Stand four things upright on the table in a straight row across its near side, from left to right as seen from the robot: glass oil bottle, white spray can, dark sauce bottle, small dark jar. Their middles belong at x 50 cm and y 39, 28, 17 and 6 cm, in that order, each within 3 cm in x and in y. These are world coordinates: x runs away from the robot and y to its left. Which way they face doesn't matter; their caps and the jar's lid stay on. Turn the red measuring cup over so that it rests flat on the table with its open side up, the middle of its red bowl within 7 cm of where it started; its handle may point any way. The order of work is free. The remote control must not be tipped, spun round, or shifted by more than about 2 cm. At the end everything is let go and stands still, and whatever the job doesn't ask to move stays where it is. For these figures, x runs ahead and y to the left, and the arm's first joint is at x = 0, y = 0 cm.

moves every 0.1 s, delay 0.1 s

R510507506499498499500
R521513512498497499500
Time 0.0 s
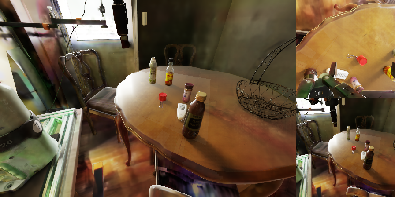C533 R483516349503596528482473595088e376433279

R532520518497495498500
R539525524496494498500
R542525526496493498500
R544525527496493498500
R546525528495493498500
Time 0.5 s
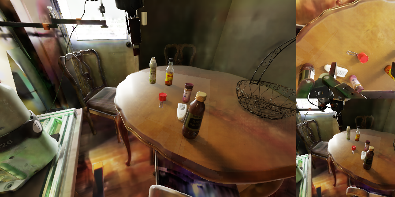C533 R494525356504597525477476594088e390427285

R547524528495492498500
R538518523496494498500
R538519523496494498500
R540519523496493497500
R543521525496493496500
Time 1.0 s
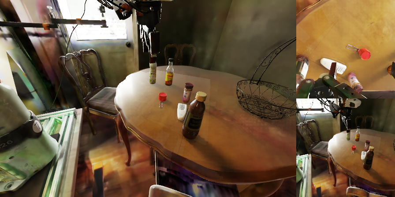C533 R505532362504598522471480594088e406423294

R536517521497494497500
R537519522497494497500
R539520523497493497500
R543521525496493496500
R536517522497494497500
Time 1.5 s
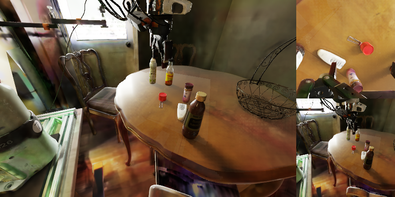C533 R517540369505598518465485592088e421424302

R538519523497494497500
R540520524497494497500
R544521525497493497500
R537517522497494497500
R539519523497494497500
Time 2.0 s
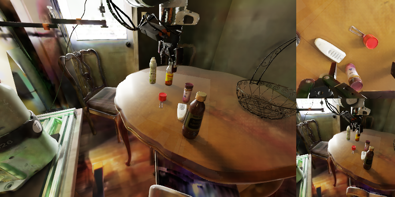C533 R528547375506599515459489591088e435427310

R541520524497494497500
R544522526497493496500
R537518523498494497500
R538520524498494497500
R540520524497494496500
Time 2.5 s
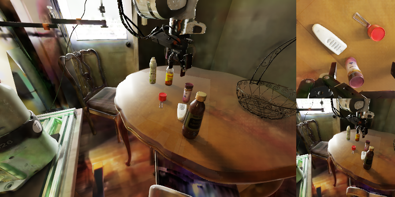C533 R537554381507599512454492589088e446433316

R543520525497494496500
R538517522498495496500
R535516519498495497500
R532514516498496497500
R530511514497496497500
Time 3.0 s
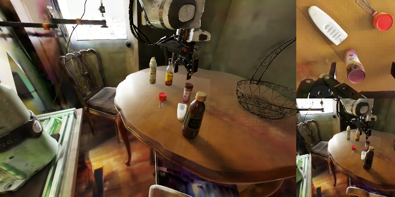C533 R547560388508599511449495586088e455440321

R527509512497496497500
R523507510497496497500
R519505508497497498500
R516504506498497498500
R515503505498497499500
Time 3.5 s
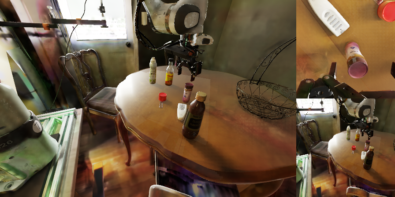C533 R553564391510599510447497585088e460445324

R515502504497497499500
R515502504497497499500
R513502503497497499500
R510501501497498499500
R508500500497498499500
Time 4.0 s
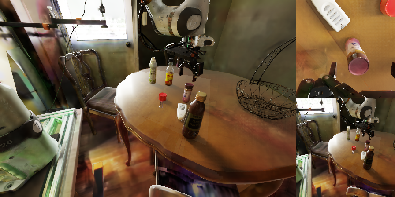C533 R556566393511599510446498584088e462447326

R506498499497498499500
R506497499498498499500
R505497499
R504498499
R503499499
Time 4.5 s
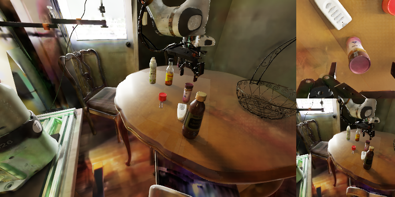C533 R557565393511599509445499583088e463448326

hold
hold
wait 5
R507506507
R515513514
R516526515
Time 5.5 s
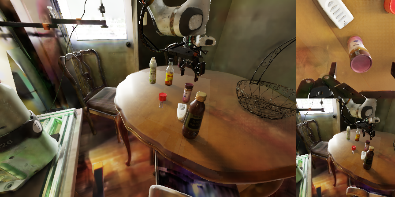C533 R559566394512599508444500583088e464450327

R514538513
R511542509499501500495
R510541507500501499495
R511531507
R510522507
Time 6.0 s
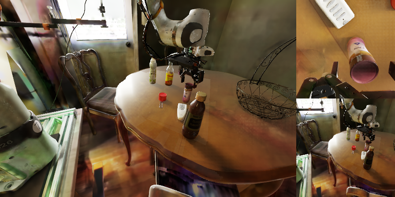C533 R561580396509599506444500583083e469458331

R509515506502501498500
R508511506502501498500
R507508505502501498500
R507506505502501498500
R506504504502501497460
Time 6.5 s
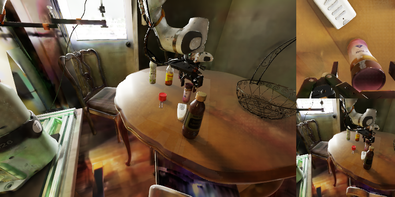C533 R562584397509599506444500583082e471461332

R506502504502501497460
R505501504502501497460
R504501503502501498460
R504501503502501498460
R503501502501501498460
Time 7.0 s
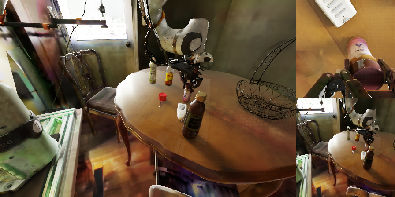C533 R563584397510599507444500583050e472462333

R502501501501501499460
R501501501500501499460
hold
hold
hold
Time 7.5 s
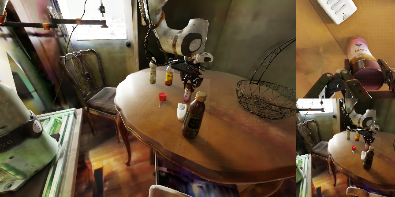C533 R564584398512599508444500583050e472462333

hold
R496492497
R494482496
R493469496
R493455496
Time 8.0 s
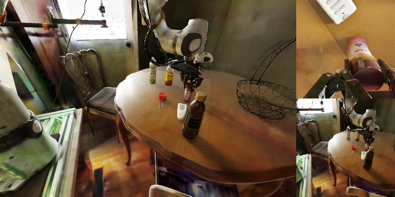C533 R564582398513599508444500583050e471460332

R492451495
R490453493
R488465492499500503490
R487477492499500503490
R487486493499500503490
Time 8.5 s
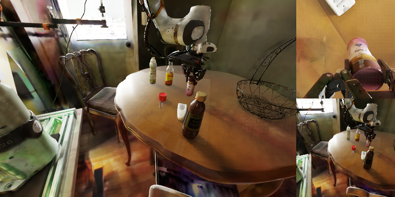C533 R565572398514599508444501583050e469457331

R488490493499500503490
R489490494499500503490
R490489495499500503490
R491488495
R493490497
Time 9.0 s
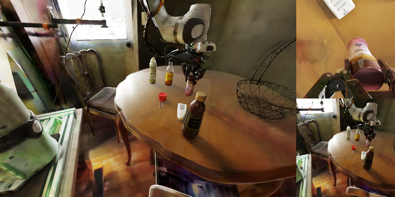C533 R563570397512599507444501583050e467455330

R495494498
R497499500
R498502501
R499504502
R501503503
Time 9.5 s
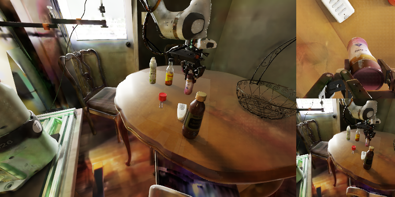C533 R561569396511599506445501583050e466453330

R502502503
R503501503
R503501503
R503501502
R503501502
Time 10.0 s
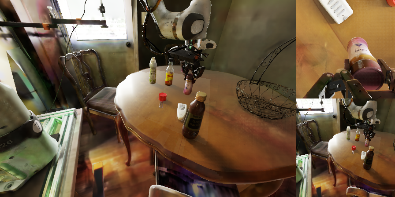C533 R561569396511599507445500583050e466453330

R503501502
R503501502
R503501502
R503501502
R503501502
R502501502
R502501501
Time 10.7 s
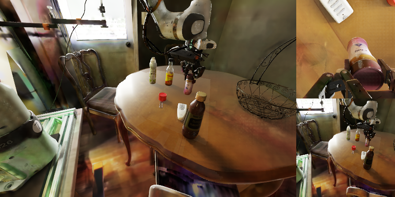C533 R562569397511599507444500583050e467454330

hold
hold
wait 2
R490500490500501500490
R481500480
R470499469500502500490
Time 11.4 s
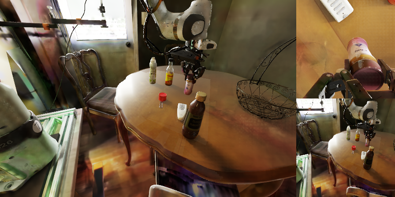C533 R561571395511599508445500583050e466452329

R461497460
R456493456500503500490
R452490454
R450490453500503500490
R449490452
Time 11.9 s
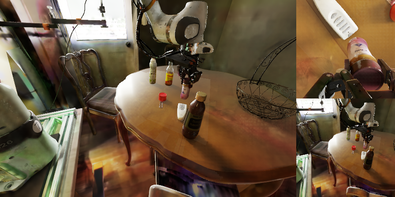C533 R551571384512599508447499585050e461445324

R457491461
R458491461499502500490
R458492460
R455493457499503500490
R462493463
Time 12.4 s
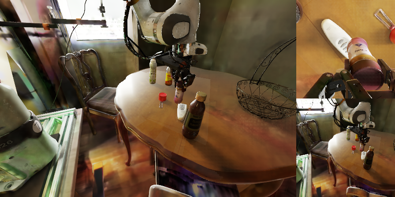C533 R540571372511599507449499586050e453437318

R461494462
R461496461500502499490
R461497461
R463505462500502499490
R467509467
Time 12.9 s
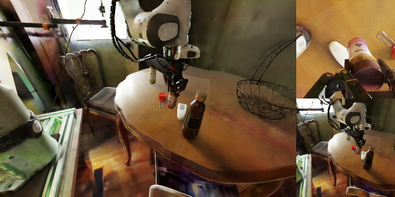C533 R530573362511599507451500587050e447433314

R473510473
R480512481
R486512486
R490512490
R492512492
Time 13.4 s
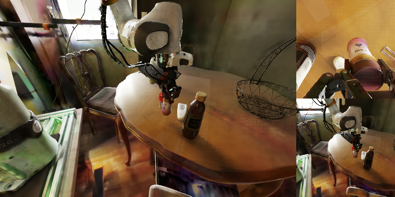C533 R525577358512599507452499587050e447432313

R494510493
R495510493
R495510493
R496510494
R496509494
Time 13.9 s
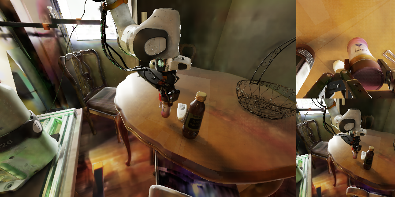C533 R524581357512599507452499588050e449433314

R496508494
R496506494
R496504494
R497502494
R497501494
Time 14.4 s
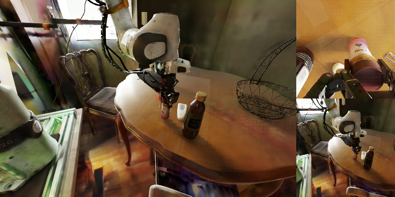C533 R524583357512599507452499588050e450434315

R497500494
R496500495
R496500497
R496499499
R497498500
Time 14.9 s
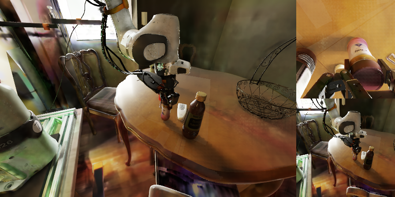C533 R524583356512599507452500588050e450434315

R498498500
R499497500
R500497499
R500497499
R500498499
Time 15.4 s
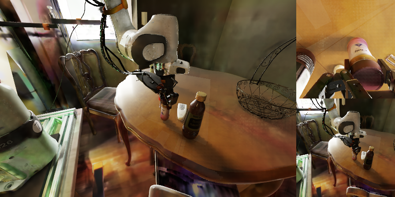C533 R524583356512599507452500588050e449434315

hold
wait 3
R500503500
R500506500
R500506500500501500527
R500505500500501500527
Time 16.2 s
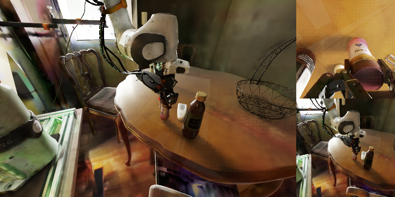C533 R523583356512599507451500587053e449434315

R501505501500501500527
R501504501500501500520
R501504501500501500510
R501504501
R501504501
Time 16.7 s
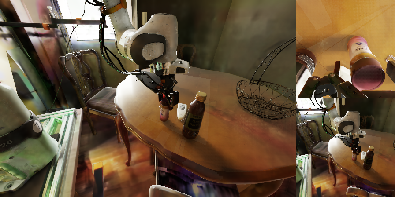C533 R523583355512599507451500587077e449434315

R501504502
R501504502
R501504501
R501503501
R502502501
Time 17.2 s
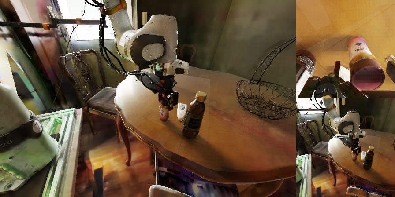C533 R523584356512599507452500588077e449434315

R501490500
R500478500
R498466503
R495456506500499501500
R492454517499497502511
